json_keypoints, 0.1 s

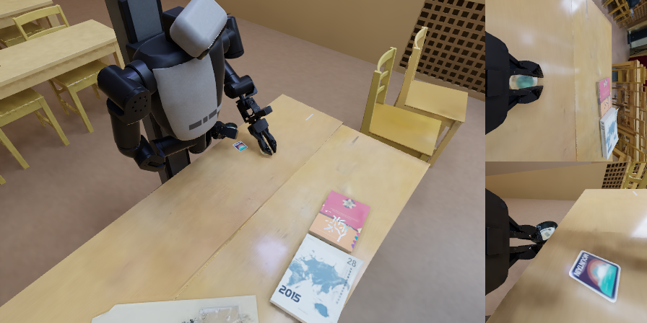R -93 283 -27, -18 64 -75, 20 -72 -66, 6. L 199 292 16, 70 -8 -71, -11 -99 0, 20. Camera 720 -579 1017, -43 53 -73, 78 63 0
{"right": {"points": [-71.5, 206.5, 62.6, -95.8, 292.7, -18.4, -90.4, 273.6, -35.9]}, "left": {"points": [114.7, 301.0, 100.4, 197.1, 271.4, 15.8, 201.5, 311.6, 15.7]}}

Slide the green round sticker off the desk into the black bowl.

{"right": {"points": [-71.4, 204.7, 60.1, -95.0, 288.0, -23.6, -90.8, 273.5, -36.8]}, "left": {"points": [115.2, 300.2, 97.1, 197.6, 270.5, 12.7, 202.1, 310.2, 12.6]}}
